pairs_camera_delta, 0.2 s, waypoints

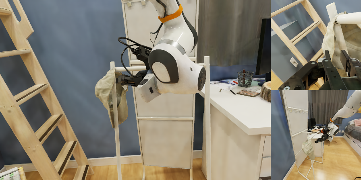R -61 -33 726, -73 2 69, 68 15 72, 24. Camera 382, -7 -96 -28

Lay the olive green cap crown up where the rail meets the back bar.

position x=-9 y=+10 z=+13 rotation rx=-0.5 ry=-0.5 rz=-0.3 grip=-1
